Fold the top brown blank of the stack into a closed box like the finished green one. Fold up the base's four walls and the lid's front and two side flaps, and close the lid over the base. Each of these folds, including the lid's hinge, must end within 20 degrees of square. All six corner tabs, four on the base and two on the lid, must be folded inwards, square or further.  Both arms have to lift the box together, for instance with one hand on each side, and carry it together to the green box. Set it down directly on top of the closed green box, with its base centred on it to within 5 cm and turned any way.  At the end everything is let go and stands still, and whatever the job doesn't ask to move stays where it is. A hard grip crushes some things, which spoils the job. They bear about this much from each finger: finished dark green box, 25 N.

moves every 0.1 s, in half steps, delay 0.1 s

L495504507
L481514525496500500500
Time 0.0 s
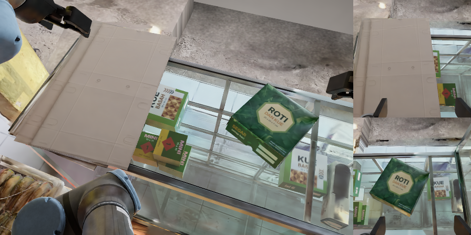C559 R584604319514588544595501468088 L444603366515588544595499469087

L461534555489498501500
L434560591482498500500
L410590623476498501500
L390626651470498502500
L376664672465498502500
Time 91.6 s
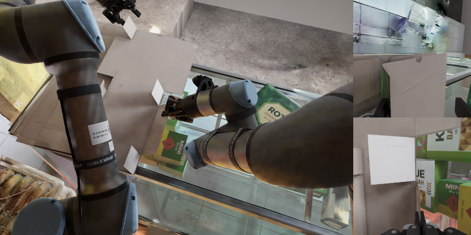C559 R488697368428566520564575482002 L462679465568571481568429482087

L528488493
L526490494
L526492494
L524492495
L520492495
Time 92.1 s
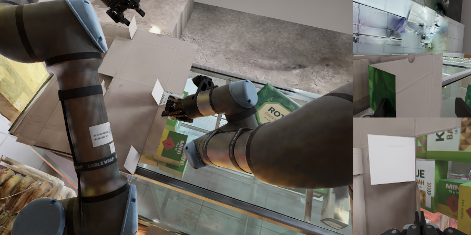C559 R488697368428566520564575482002 L466678464568571481568429482087

L514494497
L508494498
L500494500
L494494501
L490494503
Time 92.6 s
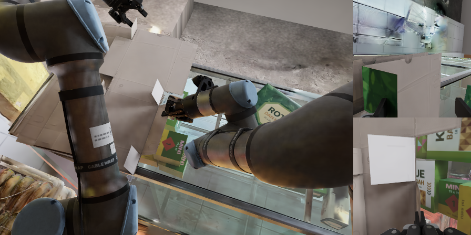C559 R488697368428566520564575482002 L468678463568571481568429482087

L488494504
L485494505
L485496505
L487500504
L486502503
L487502502
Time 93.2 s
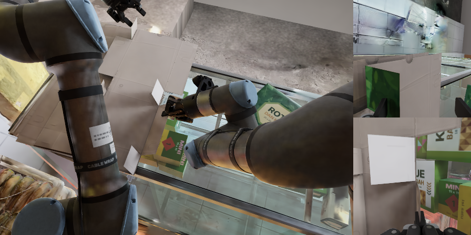C559 R488697368428566520564575482002 L466678464568571482568429481087

L487500502
L490500503
L490500503
L490500503
L488502504
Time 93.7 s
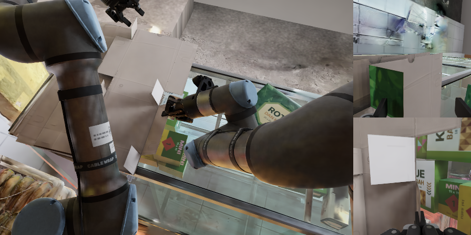C559 R488697368428566520564575482002 L465678464568571482568429481087

L488502504
L488502504
L490500503
L490500503
L492500502
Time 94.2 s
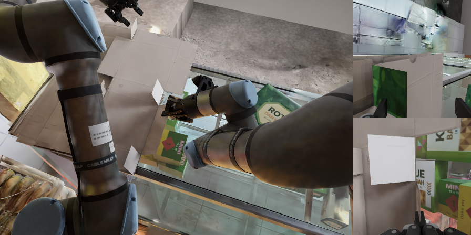C559 R488697368428566520564575482002 L463678464568571482568429481087

L494500501
L496500500
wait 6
L495510503
L490522503
L485532505
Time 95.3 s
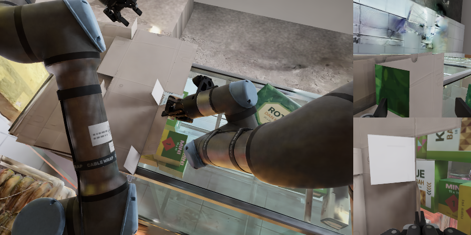C559 R488697368428566520564575482002 L462678465568571482568429481087

L481540507
L481540507
L481542507
L481540507
L481540507
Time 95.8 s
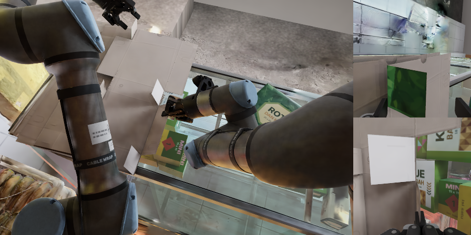C559 R488697368428566520564575482002 L460683465568571482568429481087

L481538507
L481536507
L486532507
L487524506
L487516506
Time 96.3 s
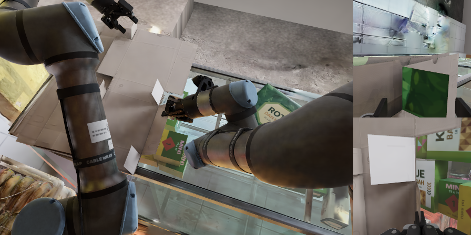C559 R488697368428566520564575482002 L457689466568571482568429481087

L489510505
L488506504
L488506504
L490504503
L490504503
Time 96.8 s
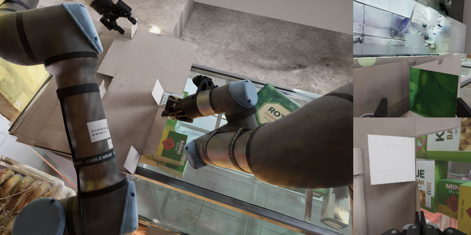C559 R488697368428566520564575482002 L455690467568571482568429481087

L490504503
L490504503
L490504503
L493504504
L495502503
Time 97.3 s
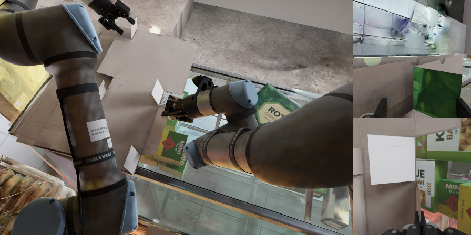C559 R488697368428566520564575482002 L454691467568571482568429481087

L501482502
L506462499
L506462499
L506466499
L506472499
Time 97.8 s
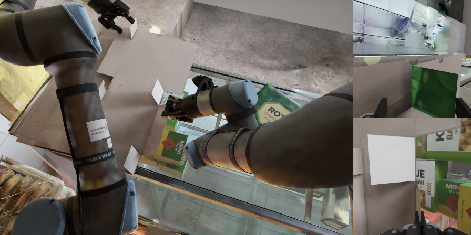C559 R488697368428566520564575482002 L453689467568571481568429482087

L504482500
L504488500
L504490500
L504492503
L503496501
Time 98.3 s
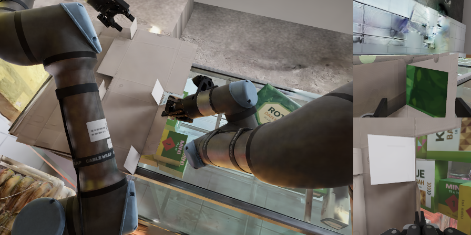C559 R488697368428566520564575482002 L454686467568571482568429481087

hold
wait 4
L496500488
L495500476
L494498465
L490496458
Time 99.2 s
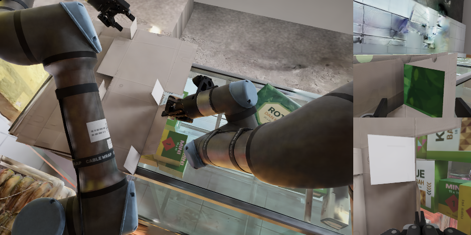C559 R488697368428566520564575482002 L454686466568571482568429481087

L488496454
L487494453
L487494451
L487494453
L489496452
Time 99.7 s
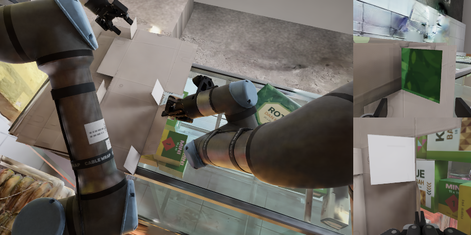C559 R488697368428566520564575482002 L453685460568571482568429481087

L489496452
L488496450
L488496450
L488496450
L488496450
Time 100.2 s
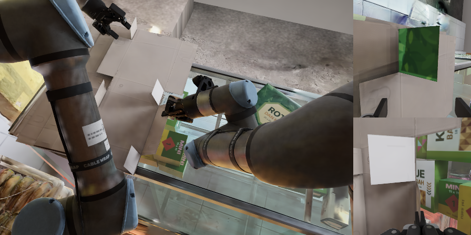C559 R488697368428566520564575482002 L452684452568571482568429481087

L487496451
L487496453
L487494453
L489494452
L488494450
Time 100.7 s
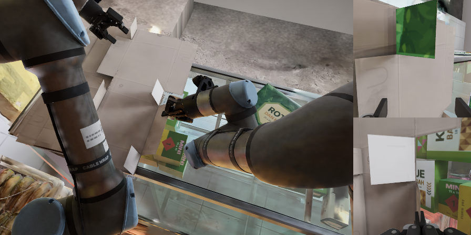C559 R488697368428566520564575482002 L450683445568571482568429481087

L488496450
L488496450
L488496450
L488496450
L489496452
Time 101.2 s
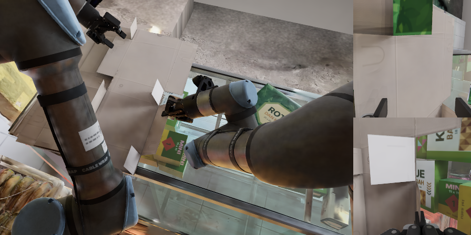C559 R488697368428566520564575482002 L449682438568571482568429481087

L489496452
L487496453
L487496451
L488496450
L488494450
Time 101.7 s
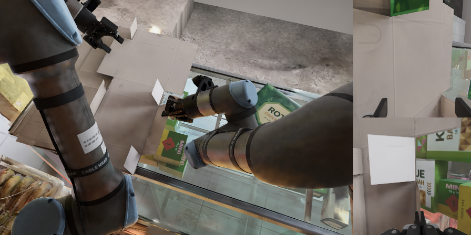C559 R488697368428566520564575482002 L447682431568571482568429481087

L488494450
L488494450
L489496452
L489496452
L489496452
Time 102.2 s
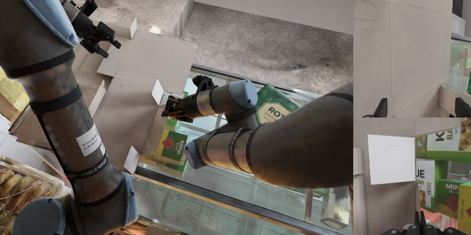C559 R488697368428566520564575482002 L446681424568571482568429481087

L489496452
L488496450
L488496450
L488496450
L488496450
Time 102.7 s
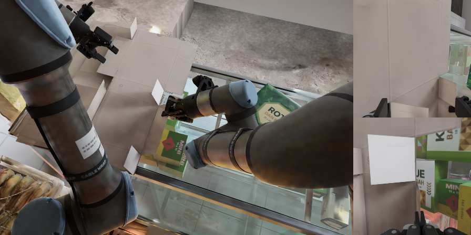C559 R488697368428566520564575482002 L445680416568571482568429481087

L489496452
L489496452
L489496452
L489496452
L488496450
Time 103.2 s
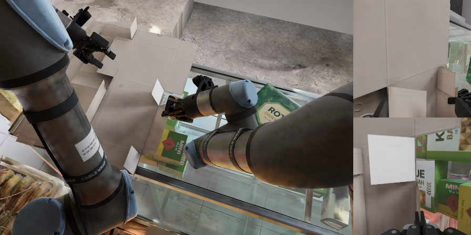C559 R488697368428566520564575482002 L443679409568571482568429481087

L488496450
L488496450
L488494450
L489496452
L494496452
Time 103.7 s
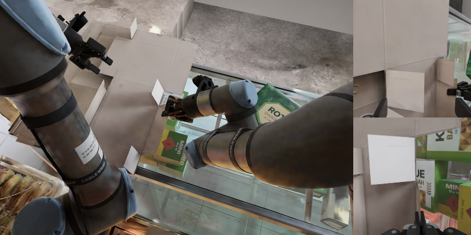C559 R488697368428566520564575482002 L442678402568571482568430481087

L500498451
L504500449
L506500450
L508502449
L509502451
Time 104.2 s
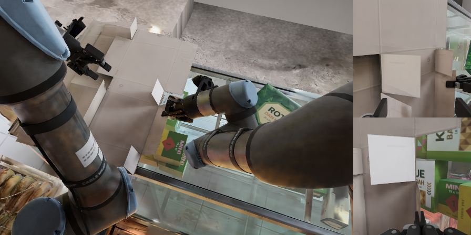C559 R488697368428566520564575482002 L442678395568571482568429481087

L509502451
L507502461
L513502469
L521504476
L529504481
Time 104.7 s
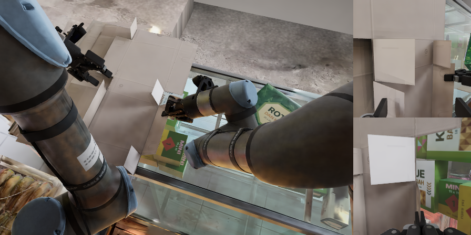C559 R488697368428566520564575482002 L443678389568571482568430481087

L537506484
L530504489
L522504491
L504502503
L487500511
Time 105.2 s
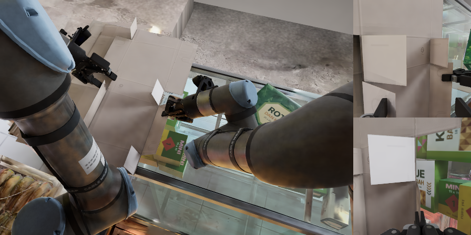C559 R488697368428566520564575482002 L447678387568571482568430481087

L475500517
L465500524
L462500526
L458500528
L462500523
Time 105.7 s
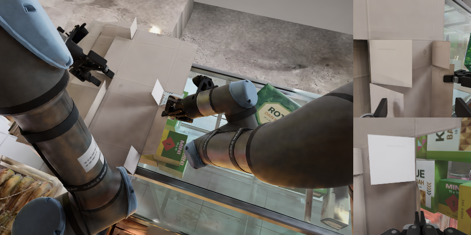C559 R488697368428566520564575482002 L444678389568571482568430481087

L470504529
L477506534
L484510539
L488512544
L491512545
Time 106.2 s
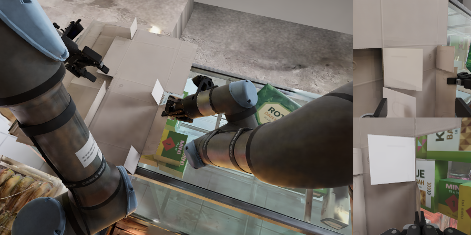C559 R488697368428566520564575482002 L440678394568571482569430481087

L492512547
L495510538
L495512538
L495512538
L494512541
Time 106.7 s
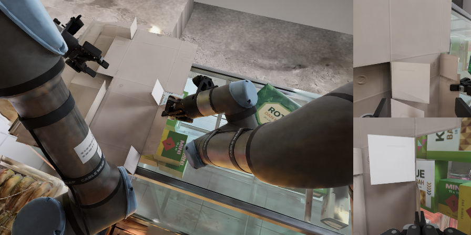C559 R488697368428566520564575482002 L439679401568571482569430481087

L493512544
L492512547
L493514548
L495512538
L495512538
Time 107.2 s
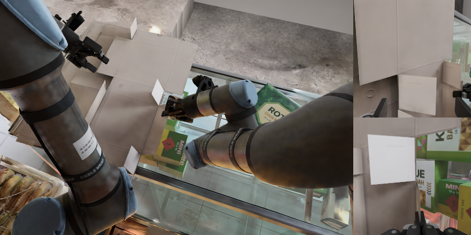C559 R488697368428566520564575482002 L438681407568571482569430481087

L495512538
L494512541
L495514543
L495514543
L495512543
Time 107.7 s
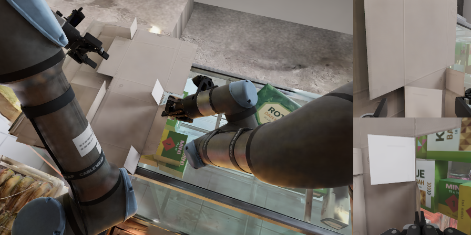C559 R488697368428566520564575482002 L437682413568571482569430481087

L495512538
L496512536
L496510531
L496510529
L497510526
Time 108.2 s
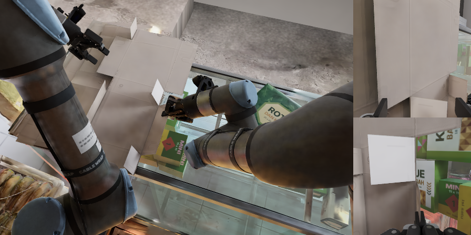C559 R488697368428566520564575482002 L436683419568571482569430481087

L496510524
L497508521
L496508520
L497508517
L498508514
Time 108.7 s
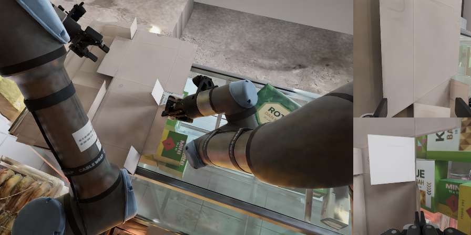C559 R488697368428566520564575482002 L435684423568571482569430481087

L497508513
L499506512
L499506512
L500506509
L500506509
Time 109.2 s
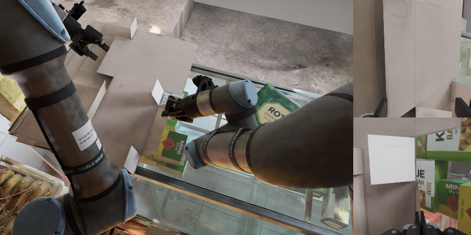C559 R488697368428566520564575482002 L435684425568571482569430481087

L499506507
L499506507
L499506507
L499506507
L499506507
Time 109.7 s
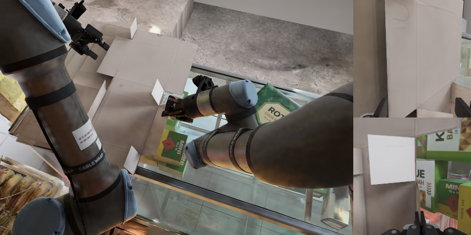C559 R488697368428566520564575482002 L435685426568571482568430481087

L499506507
L499506507
L499506507
L501506506
L500506504
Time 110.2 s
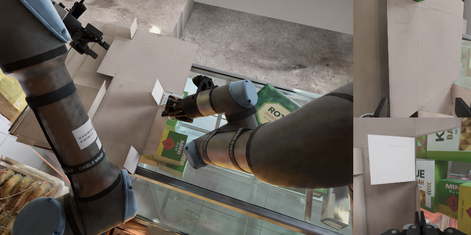C559 R488697368428566520564575482002 L434685428568571482568430481087

L501506502
L500504500
L500504500
hold
hold
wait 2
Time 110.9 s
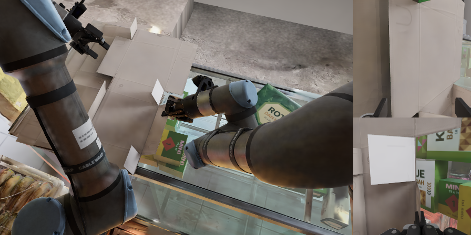C559 R488697368428566520564575482002 L434686428568571482568429481087

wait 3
L502508499
L504516498
L504524498
L505530497
L506534499
L506534499
L513528496
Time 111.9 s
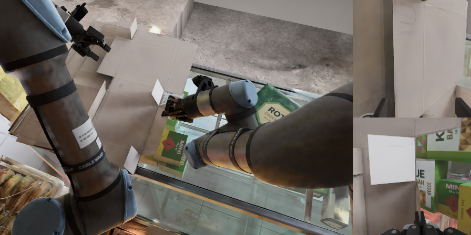C559 R488697368428566520564575482002 L435689428568571482568429481087

L521522494
L527514491
L533510490
L527498491
L523488493
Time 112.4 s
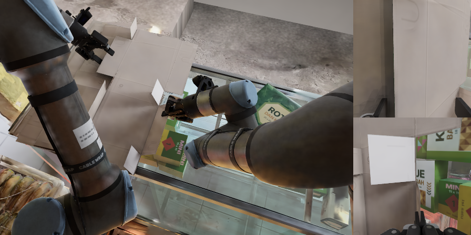C559 R488697368428566520564575482002 L438692427568571481568429481087

L518478496
L513474496
L513462496
L517452494
L525440492
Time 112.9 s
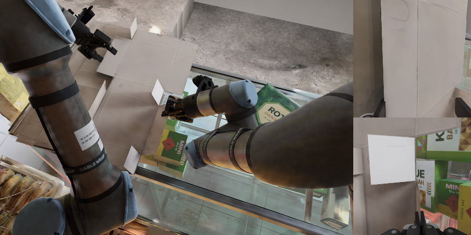C559 R488697368428566520564575482002 L441690426568571482568429481087

L533432490
L524452495
L513472498
L498494501
L490506503
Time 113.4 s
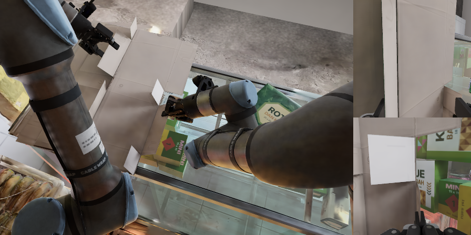C559 R488697368428566520564575482002 L444683425568571481568429481087

L487512504
L484516504
L484520504
L484518504
L487516504
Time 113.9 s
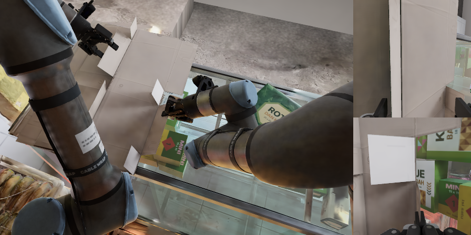C559 R488697368428566520564575482002 L443684426568571482568429481087

L487514504
L488514504
L488512504
L488512504
L490510503
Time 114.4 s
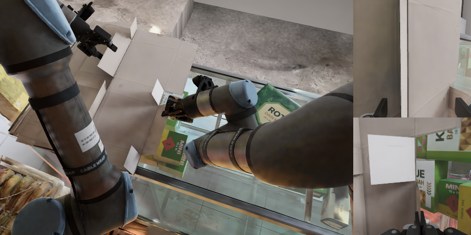C559 R488697368428566520564575482002 L441686426568571482568429481087

L490510503
L492508502
L492508502
L492508502
L492508502
